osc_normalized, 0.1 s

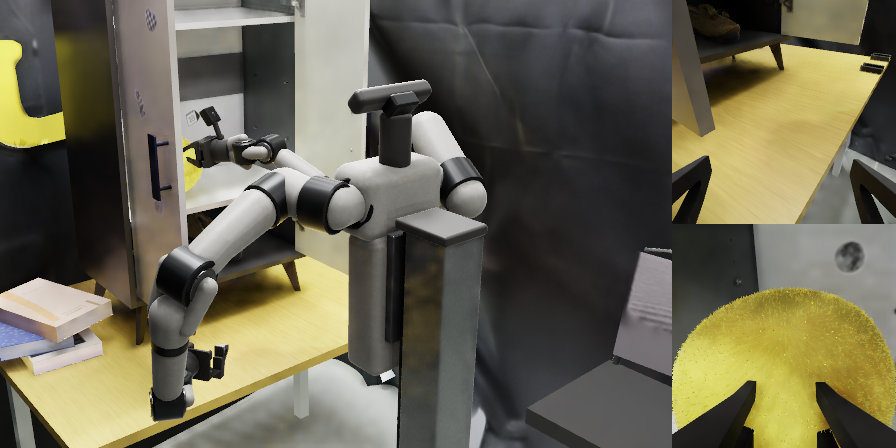R 736 59 456, 86 50 -13, 50 -86 -2, 31. L 332 253 147, 56 -82 -8, -83 -56 -2, 89. Base. Camera -1003 979 968, 73 -59 -34, -63 -78 0

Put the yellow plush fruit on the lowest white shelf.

[0.033, 0.015, 0.034, 0.007, -0.021, -0.009, 1.00, 0.000, 0.000, 0.000, 0.000, 0.000, 0.000, -0.99, 0.000, 0.000, 0.000]
